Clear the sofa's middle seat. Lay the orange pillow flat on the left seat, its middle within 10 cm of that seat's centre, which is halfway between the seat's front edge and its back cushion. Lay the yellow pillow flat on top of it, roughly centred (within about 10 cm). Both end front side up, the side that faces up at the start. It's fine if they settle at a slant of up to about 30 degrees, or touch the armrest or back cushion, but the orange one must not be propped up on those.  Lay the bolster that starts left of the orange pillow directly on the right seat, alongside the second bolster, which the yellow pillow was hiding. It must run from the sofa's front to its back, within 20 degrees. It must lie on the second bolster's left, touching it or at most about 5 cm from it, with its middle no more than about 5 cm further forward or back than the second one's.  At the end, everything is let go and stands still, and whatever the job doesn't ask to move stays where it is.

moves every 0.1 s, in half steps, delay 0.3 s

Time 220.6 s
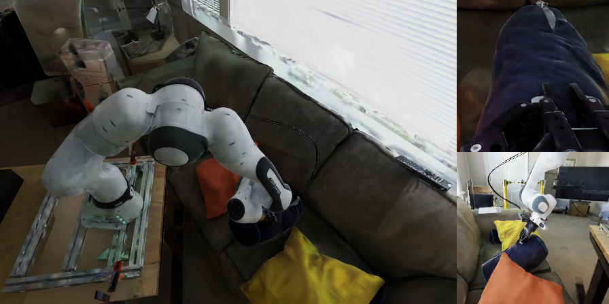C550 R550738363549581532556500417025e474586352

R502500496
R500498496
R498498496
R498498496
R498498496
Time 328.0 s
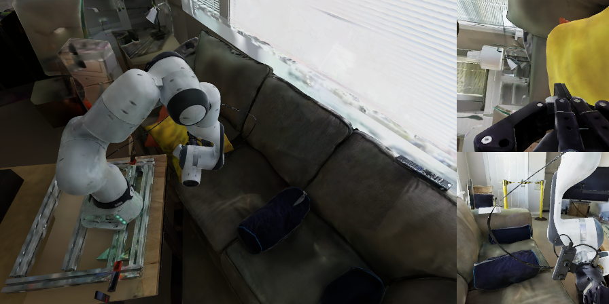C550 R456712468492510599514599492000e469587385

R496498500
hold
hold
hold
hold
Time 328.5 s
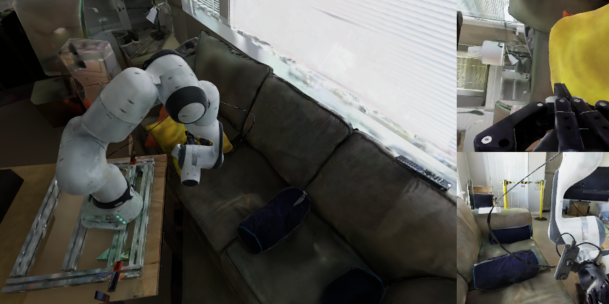C550 R454711467490509599514599492000e469586385

R496480500486500501500
R490458501472498500500
R486436503460498501500
R484418503452500499500
R480406501448500497500
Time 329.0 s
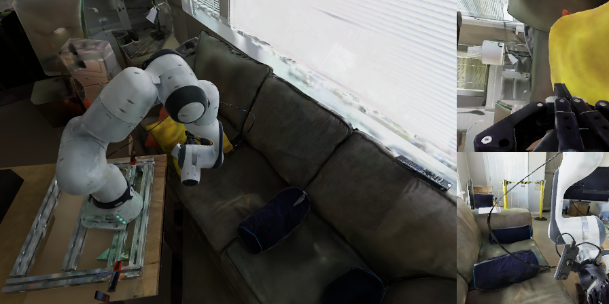C550 R453710467489513599513599489000e465581385

R478404497448500497500
R478402493450502497500
R479404489450504497500
R481408489452506497500
R481408489452506497500
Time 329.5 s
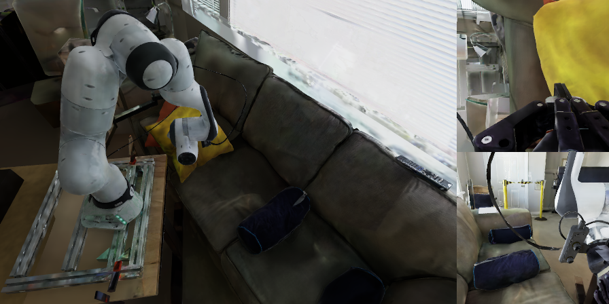C550 R450698469485541590513591460000e443558384

R477410491454504497500
R475412492454500499500
R484436493468502498500
R490462495484502499500
R493488492494502500500
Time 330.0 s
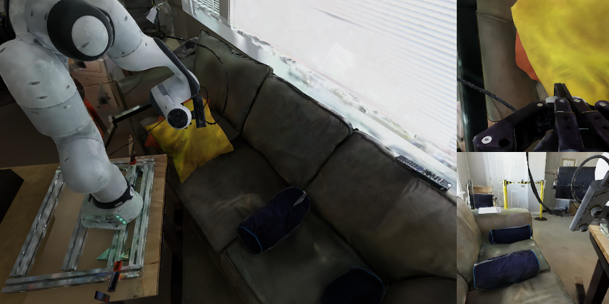C550 R446683468485568572513574434000e416544378

R497506488
R497512492
R500508498
R502504502
R502504504
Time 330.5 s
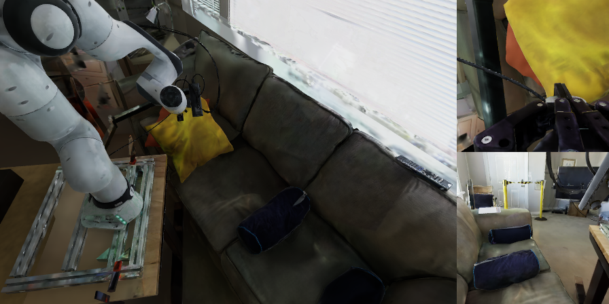C550 R444677467487573567513568428000e405541373

R502502506
R500502506
R501500508
R501498508
R501498508
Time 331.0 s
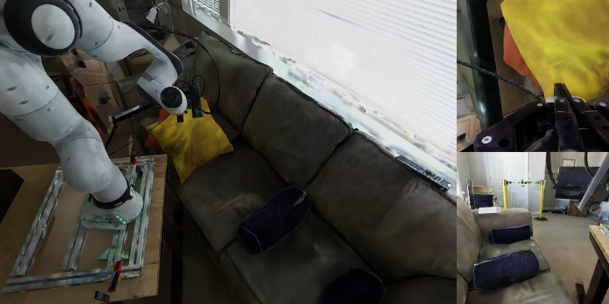C550 R445678467487573567513568428000e405541373

R498498506
hold
hold
hold
hold
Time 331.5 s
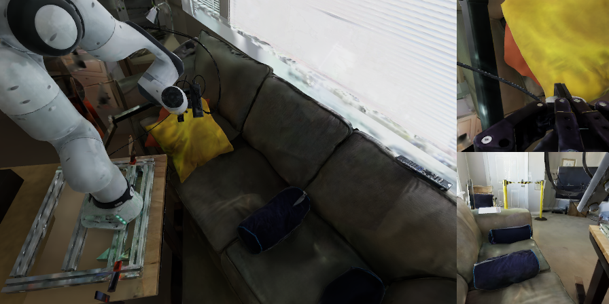C550 R445678468486573567513568428000e406541374

hold
R509522481504498500540
R516544463508496501540
R522566444510494501540
R523560450508496501540
R525564450510496501540
